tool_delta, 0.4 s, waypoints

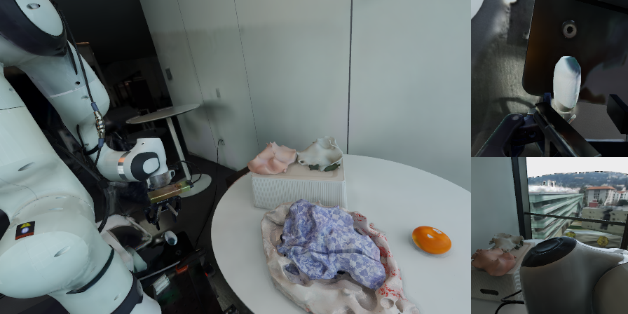R -372 478 590, -11 98 -14, -75 -18 -64, 63. Camera 567, -8 39 92, 98 20 0

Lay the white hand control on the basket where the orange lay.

R492495530504500506499
